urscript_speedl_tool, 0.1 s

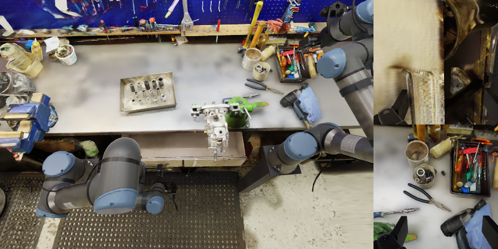R 519 658 686, -3 88 47, 100 -2 9, 88. L -161 1229 290, -2 73 68, 1 68 -73, 88. Camera 1069, -1 90 44, 100 1 0

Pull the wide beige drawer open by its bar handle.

speedl(in_tool([0.000, 0.000, 0.000, 0.00, 0.00, 0.00]), a=5) # right
rq_move(0) # right
speedl(in_tool([0.002, 0.046, -0.042, 0.00, 0.00, 0.00]), a=5) # left
rq_move(0) # left
